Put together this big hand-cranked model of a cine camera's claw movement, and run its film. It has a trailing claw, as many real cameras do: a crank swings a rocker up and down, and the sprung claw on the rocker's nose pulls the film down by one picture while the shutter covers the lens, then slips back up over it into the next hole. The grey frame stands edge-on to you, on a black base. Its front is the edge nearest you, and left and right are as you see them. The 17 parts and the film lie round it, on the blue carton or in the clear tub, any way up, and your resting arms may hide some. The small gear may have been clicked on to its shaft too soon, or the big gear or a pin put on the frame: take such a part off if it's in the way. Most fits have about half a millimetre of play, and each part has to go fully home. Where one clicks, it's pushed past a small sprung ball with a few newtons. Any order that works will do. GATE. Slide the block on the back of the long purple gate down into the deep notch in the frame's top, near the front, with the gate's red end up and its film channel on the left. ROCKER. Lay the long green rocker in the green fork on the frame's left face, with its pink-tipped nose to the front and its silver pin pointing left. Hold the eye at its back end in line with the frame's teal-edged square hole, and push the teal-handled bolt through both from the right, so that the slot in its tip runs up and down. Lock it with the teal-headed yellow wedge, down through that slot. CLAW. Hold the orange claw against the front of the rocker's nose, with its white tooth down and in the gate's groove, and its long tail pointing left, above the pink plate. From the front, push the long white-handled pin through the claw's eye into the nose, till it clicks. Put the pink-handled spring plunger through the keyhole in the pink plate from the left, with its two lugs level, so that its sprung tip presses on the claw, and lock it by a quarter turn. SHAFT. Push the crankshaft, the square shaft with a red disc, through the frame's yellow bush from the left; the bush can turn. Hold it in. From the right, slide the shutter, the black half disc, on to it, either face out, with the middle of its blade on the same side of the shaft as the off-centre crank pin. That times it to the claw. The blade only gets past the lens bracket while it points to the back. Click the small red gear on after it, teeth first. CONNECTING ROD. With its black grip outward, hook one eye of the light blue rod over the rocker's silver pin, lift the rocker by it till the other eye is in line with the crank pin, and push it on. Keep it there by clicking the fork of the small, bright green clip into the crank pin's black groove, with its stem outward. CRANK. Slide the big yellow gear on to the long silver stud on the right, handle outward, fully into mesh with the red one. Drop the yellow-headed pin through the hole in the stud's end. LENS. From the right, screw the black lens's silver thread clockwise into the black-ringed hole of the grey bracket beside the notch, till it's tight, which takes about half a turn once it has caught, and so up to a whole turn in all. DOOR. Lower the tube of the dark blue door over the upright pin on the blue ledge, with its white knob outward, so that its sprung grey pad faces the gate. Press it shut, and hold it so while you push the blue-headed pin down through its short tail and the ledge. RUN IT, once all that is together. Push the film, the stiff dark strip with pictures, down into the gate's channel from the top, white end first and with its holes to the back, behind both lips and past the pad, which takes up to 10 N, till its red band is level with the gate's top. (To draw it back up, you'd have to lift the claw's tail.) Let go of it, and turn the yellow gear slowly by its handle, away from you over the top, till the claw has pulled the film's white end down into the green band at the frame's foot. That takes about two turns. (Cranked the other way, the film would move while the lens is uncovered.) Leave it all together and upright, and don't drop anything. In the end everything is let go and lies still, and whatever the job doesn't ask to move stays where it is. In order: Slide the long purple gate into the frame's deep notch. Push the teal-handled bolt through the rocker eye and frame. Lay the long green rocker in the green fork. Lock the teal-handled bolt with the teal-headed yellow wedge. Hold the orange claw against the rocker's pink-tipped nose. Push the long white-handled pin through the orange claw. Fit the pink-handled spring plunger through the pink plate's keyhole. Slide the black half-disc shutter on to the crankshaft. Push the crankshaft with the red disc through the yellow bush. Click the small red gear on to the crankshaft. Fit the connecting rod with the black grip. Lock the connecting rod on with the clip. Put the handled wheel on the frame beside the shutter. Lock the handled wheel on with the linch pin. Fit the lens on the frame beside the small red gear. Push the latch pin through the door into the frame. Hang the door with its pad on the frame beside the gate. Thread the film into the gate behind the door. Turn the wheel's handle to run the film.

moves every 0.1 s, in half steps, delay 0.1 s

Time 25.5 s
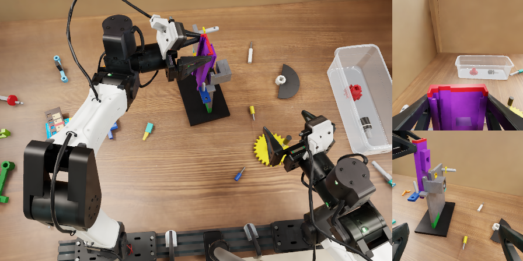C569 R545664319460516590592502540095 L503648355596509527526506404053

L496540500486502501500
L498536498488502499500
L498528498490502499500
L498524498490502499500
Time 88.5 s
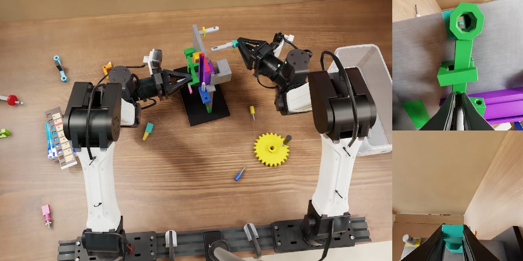C569 R527691394429502570503600500018 L493695368597499526504402482008

R482520507494496506490
R484520507496496506490
R484520507496498506490
R486520505496498504490
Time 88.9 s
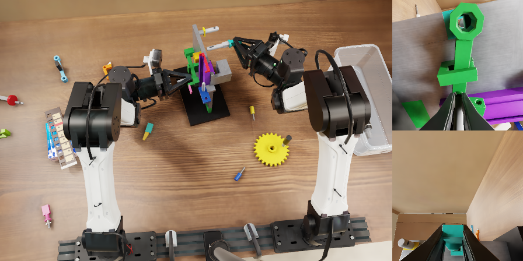C569 R524692395427501569500600499018 L493695368597499526504402482008

R492518504
R498514504
R500514504
R500516502
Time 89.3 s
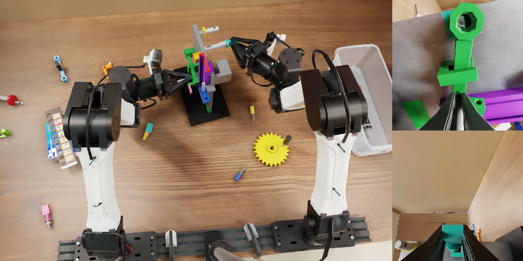C569 R523692395427501568499600498018 L493695368597499526504402482008

R500516502
R500514500
R500506500
hold
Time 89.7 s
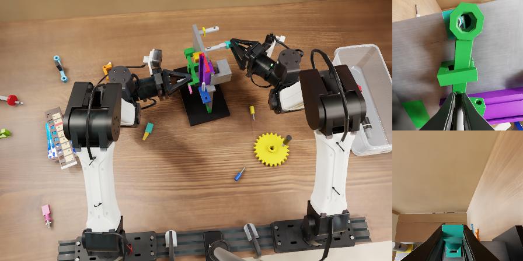C569 R523694395427502568499600497018 L493695368597499526504402482008

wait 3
L502502500
L502504500
L500504500
L500506500
L500506500
L500508500
L500508500
L500508500
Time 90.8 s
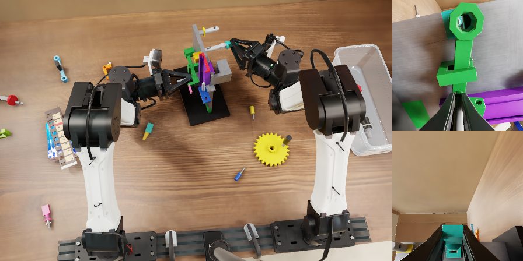C569 R523694395427501568499600497018 L493695368597499526504402481008

L500508500
L500510500
L500510500
L500510500
L500510500
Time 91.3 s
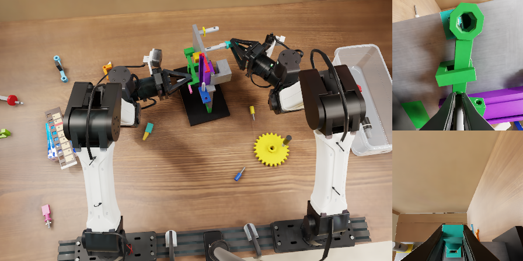C569 R523694395427501568499600497018 L493695368597498526504402481008

L500510500
L500510500
L500508500
hold
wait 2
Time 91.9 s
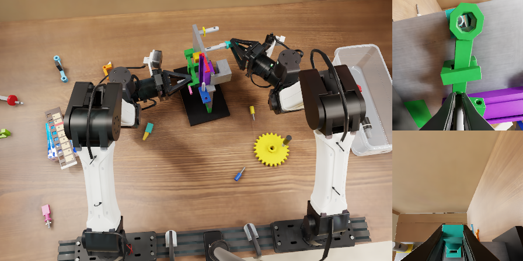C569 R523694395427501568499600497018 L493696368597499526504402481008

hold
hold
hold
L500502500
hold
L500504500
L500504500
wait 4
R498498498
R496496496
R496496496
R496496496
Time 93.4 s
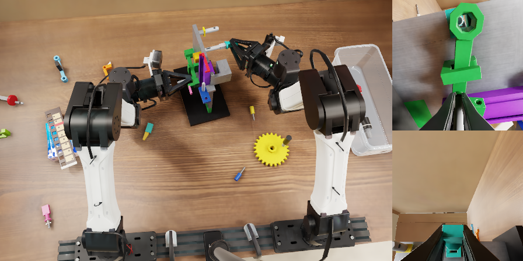C569 R523694395427501568499600497018 L493696368597499526504402481008

R498496496
R498496496
R498496496
R498496496
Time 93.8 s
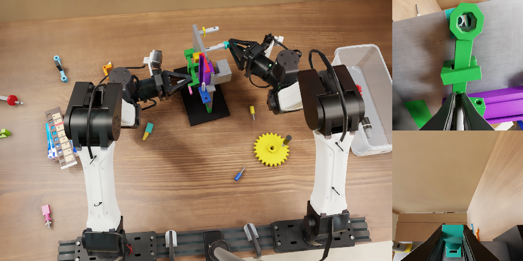C569 R522694395427501568499600497018 L493696368597499526504402481008

R496496496
R496496496
R498496496
R502496496
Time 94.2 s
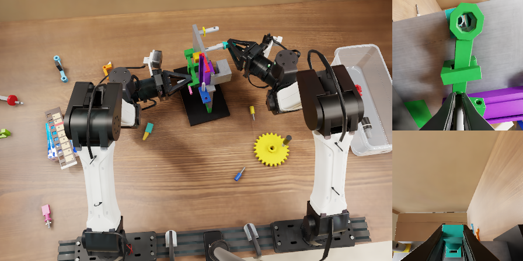C569 R521694395427501568499600497018 L493696368597499526504402481008

R502496496
R502496496
R502496496
R502496496
R502498496
R502496496
R502494498
R502492500
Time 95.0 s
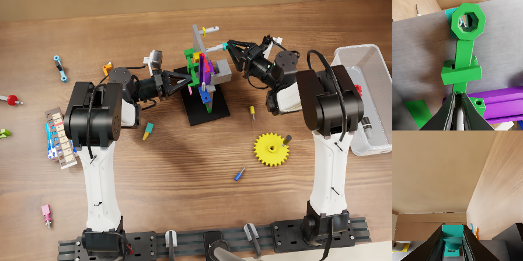C569 R521695394427502568499600496018 L493696368597499526504402481008

R500490500
R500490500
R500490500
R500492500
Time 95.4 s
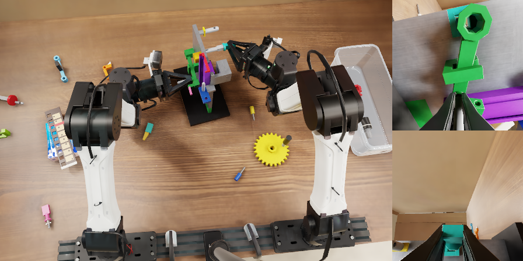C569 R521694394427502568499600496018 L493697368597499526504402481008

R502494500
hold
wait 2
R498500500502500500508
R496498498
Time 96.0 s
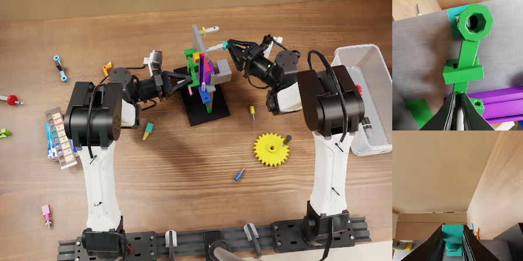C569 R521693394427501568499600497018 L493697368597499526504402481008

R494500498
R494502498
R492502498
R490502497
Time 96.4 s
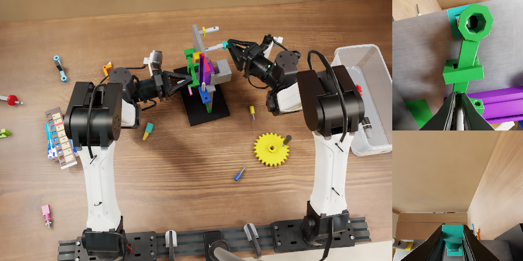C569 R521693394427501569499600498018 L493697368597499526504402481008

R488500497
R486500497
R484500495
R482500493500498500500
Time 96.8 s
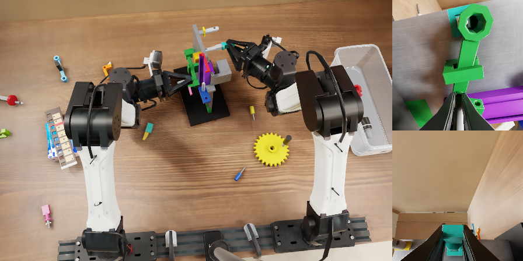C569 R520693394427501568499600498018 L493697368597499526504402481008

R480500493
R478500493
R480500493
R480500493
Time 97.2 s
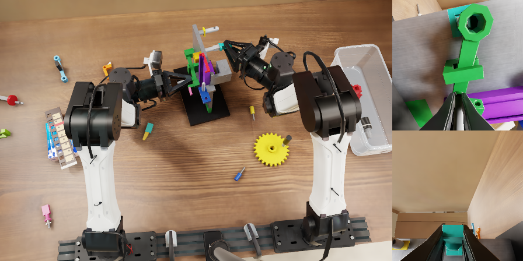C569 R518694393427501568499600498018 L493697368597499526504402481008

R480500493
R478500491
R476500491
R476500491
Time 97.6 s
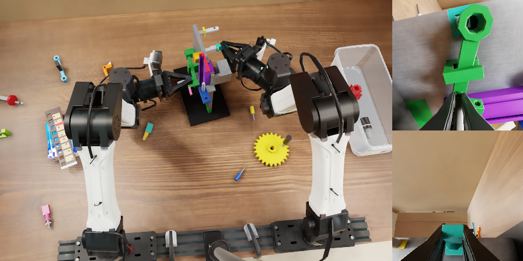C569 R516694393427501569499600498018 L493697368597499526504402481008

R474500491
R470500490
R467500488
R463500488500494500500
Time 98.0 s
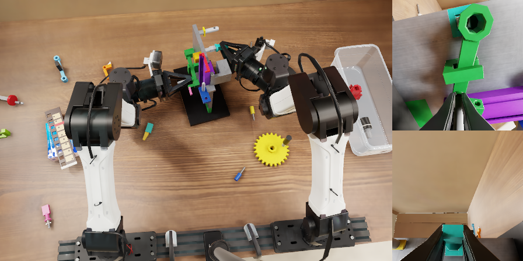C569 R516694393429501570499600498018 L493697368597499526504402481008

R457500484500492500500
R457498484500490500500
R455498482500490500500
R455500482500488500500
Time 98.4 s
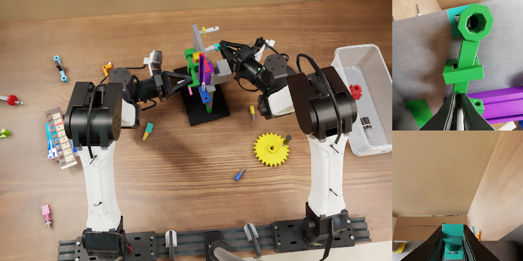C569 R515694393431501572499600498018 L493697368597499526504402481008

R455500480500488500500
R455500480500486500500
R455500480500486500500
R455500480500486500500
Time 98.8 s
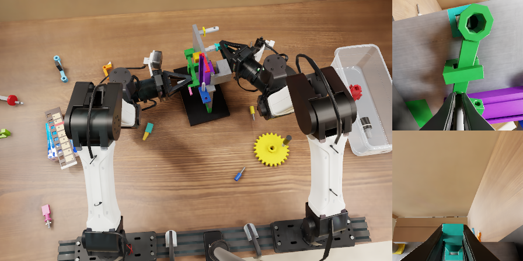C569 R515694393431501573499600498018 L493697368597499526504402481008

R455500480500486500500
R455500480500486500500
R455500480500486500500
R461498482500486500500
R467498484500488500500
R473498485500490500500
R477498487500492500500
R483500489500494500500
R488500491
R492498494500496500500
R498498496
R502498496500498500500
R502498496
R500500496
R502500496500492500500
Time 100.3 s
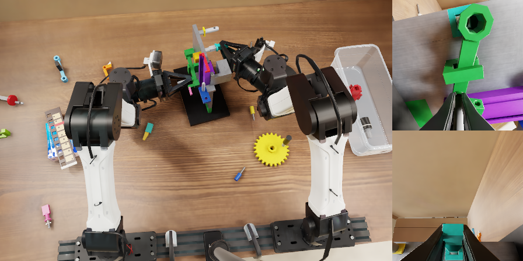C569 R516694393432501573499600497018 L493697368597499526504402481008

R506500494500486498500
R497498490500484498500
R491498487500484498500
R481498485500484498500
R475500483500484498500
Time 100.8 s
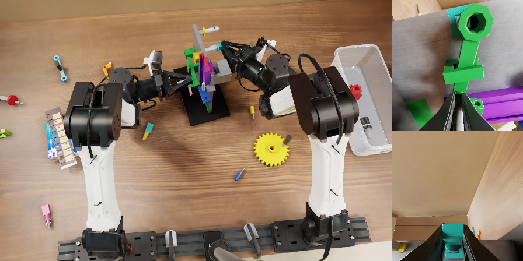C569 R516693393430502572499600497018 L493697368597499526504402481008

R477500485502484500500
R479498485500486500500
R479498485500486498500
R479498485500486498500
R479498487500486498500
R479498487500486500500
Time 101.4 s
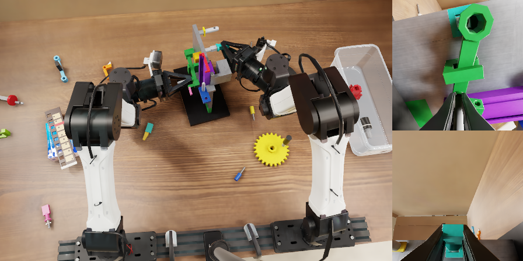C569 R516693393430502571499600497018 L493697368597499526504402481008

R477498487502486500500
R477498487502486500500
R477500489502486500500
R479500489504488500500
R480500491504490500500
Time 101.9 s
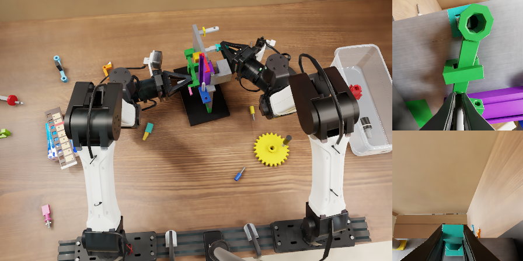C569 R516693392428502570500600497018 L493697368597499526504402481008

R482500491504492500500
R483500489504492500500
R483500489502492500500
R481500489502492502500
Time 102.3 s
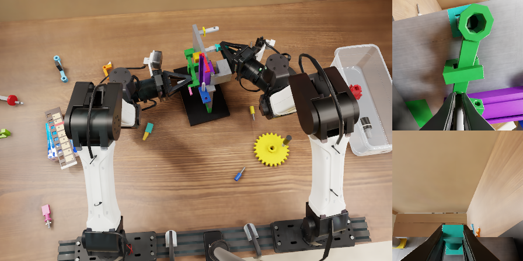C569 R516693392428502570500600498018 L493697368597499526504402481008

R480498491500492502500
R480498491498492502500
R478500491500492502500
R478500491500492502500
R478500491500492502500
R478500491500492502500
R478500491500492502500
R478500491500492502500
R480500491500492502500
R480500491500492502500
R482500493500492500500
R482500493500492500500
R486500495500494502500
R492500498
R498500500500496500500
R502500502
R508502504500498500500
R510502507
R504502504
R498502500500494500500
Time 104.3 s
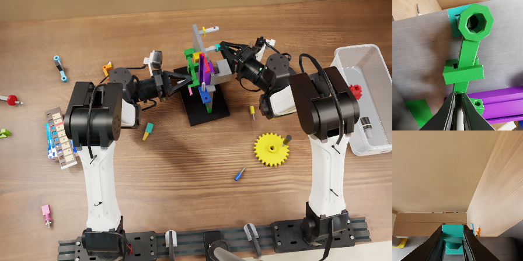C569 R516693392428501569500600498018 L493697368597499526504402481008

R494502496498494500500
R488502493498492500500
R485502489498490500500
R483502489498488500500
R483500489498488500500
R483500489498488500500
R480500491498490500500
R480500491498490500500
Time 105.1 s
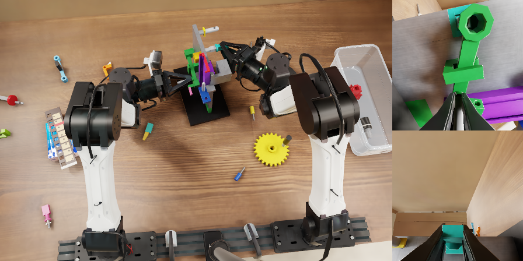C569 R516693392427502569500600498018 L493697368597499526504402482008

R480500491498490500500
R480500493500490500500
R480502491500490500500
R478502491502490502500
R479502489502490502500
R479504487502490502500
R479502487502490502500
R479502487502490502500
R477500487500490502500
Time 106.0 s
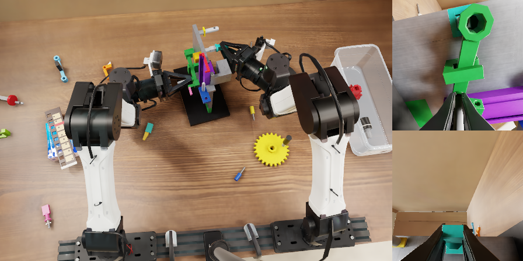C569 R516693392427501569500600498018 L493697368597499526504402482008

R477500489500492500500
R474500491498492500500
R474500491498492500500
R474500491498492500500
R475502489498490500500
R475500489498490500500
R475500489498492500500
R475500489498492500500
R475500489500492500500
R475500489500492500500
R475500489498492500500
R475502489498492500500
R475500489498492500500
R480500491498492500500
R486500495498494500500
R490500497498496500500
R496500500498498500500
R500500502
R506500504498500500500
R510500507498502500500
R504500502498500500500
R498500500498496500500
R494500496
R488500491498492500500
R485500489498490500500
R479500485498488500500
R477500485498486500500
R477500485496486500500
R477500487496488500500
R477500487496488500500
R477500487498488500500
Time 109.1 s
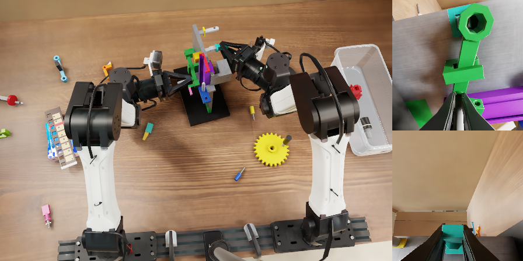C569 R516693392427502568500600498018 L493697368597499526504402482008

R475502487500488500500
R475502485500488500500
R475502483500488500500
R475504481502488500500
R475502481502488500500
R473502481504488500500
R473500481504488500500
R473500483502488500500
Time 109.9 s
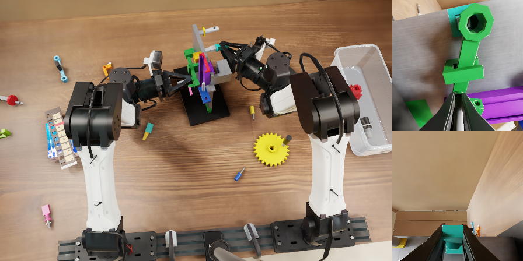C569 R516693392427501568500600498018 L493697368597499526504402482008

R471500484500488502500
R471500486500488500500
R471502486500490500500
R469504486498488500500
R469504484498488500500
R469502482498488500500
R469502482498488500500
R469502482498488500500
R469502482498488500500
R469502482498488500500
R469502482498488500500
R469502482498488500500
R469502482498488500500
R469502482498488500500
R475502487498490500500
R481502489498492500500
R484502491498494500500
R490502495498496500500
R494502498498498500500
R500502500498500500500
R504502504498502500500
R510502507498504500500
R504502502498502500500
R498502498498498500500
R492500496498496500500
R488500491498492500500
R483500489498490500500
R479500485498488500500
R475498483498484500500
R473498481496484500500
R473500483496484500500
R471500482496486500500
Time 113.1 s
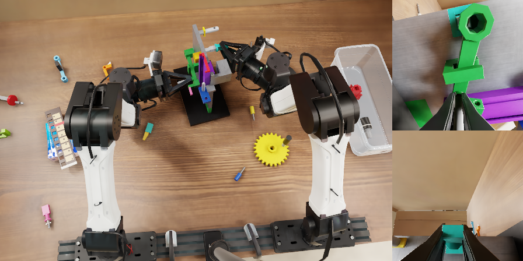C569 R515693392426502568500600498018 L493697368597499526504402482008

R471502482498486500500
R471502480498486500500
R471504478498486500500
R471504476500486500500
R471502476500486500500
R469500474502486500500
R469500474504486500500
R469498476504486500500
R467500478504486500500
R467500480504486502500
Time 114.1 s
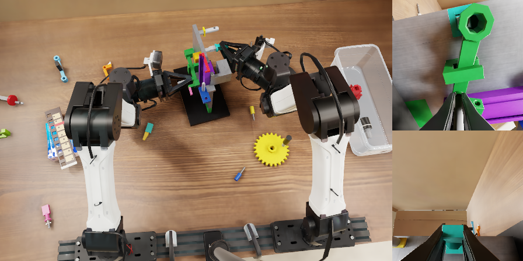C569 R515693392426502567500600498018 L493697368597499526504402482008

R467502480502486502500
R465504482500486500500
R465506480498486500500
R465506478498486500500
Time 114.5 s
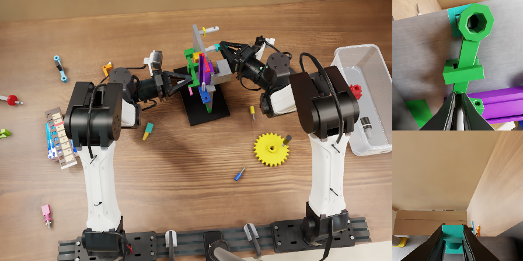C569 R515693392426501567500600499018 L493697368597499526504402482008

R465504478498486500500
R465502476498486500500
R465502476498486500500
R465502476498486500500
R465502478498486500500
R465502476498486500500
R465502478498486500500
R465502478498486500500
R465502478498486500500
R465502476498486500500
R469502480498488500500
R475502485498490500500
R481502487498492500500
R485502489498494500500
R488502493498496500500
R494502496498498500500
R498502500498500500500
R504502502498504500500
R508502506
R510502507
R504502502
R498502498498500500500
R492502496496496500500
R488502491496494500500
R485500489496490500500
R479500485498488500500
R475500483498486500500
R469500478498482500500
R467500478498482500500
R467502476496482498500
R467502476496482498500
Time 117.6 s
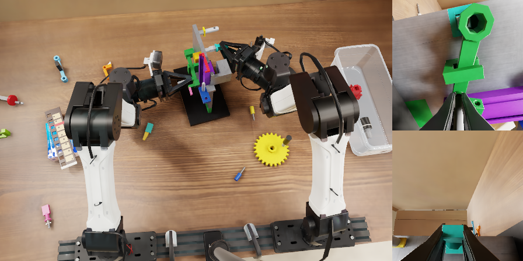C569 R515693392426501567500600498018 L493697368597499526504402482008

R467502474496482498500
R467502472498482500500
R468500470500482500500
R468500468500482500500
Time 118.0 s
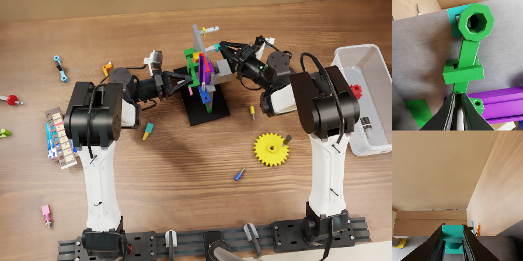C569 R515693392426502567500600498018 L493697368597499526504402482008

R466500470502482500500
R466498470502482500500
R463498472504484500500
R463498476504484500500
R463502476504484502500
R461502476504484502500
R461506476502484500500
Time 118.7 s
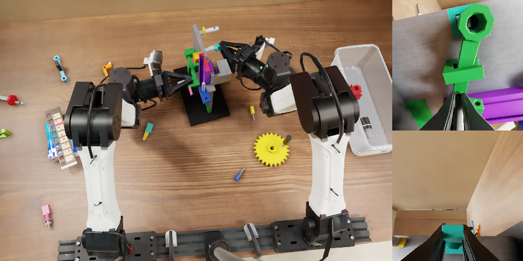C569 R515693392426501567500600499018 L493697368597499526504402482008

R461508474500484500500
R461506472498482500500
R462506468496482500500
R460504470498482500500
R459502472498484500500
R459502472498484500500
R459502472498484500500
R459502472498484500500
R459502472498484500500
R459502472498484500500
R459502472498484500500
R459502472498484500500
R459502472498484500500
R475502483498488500490 L500500500500500500490
R488502491498494500490
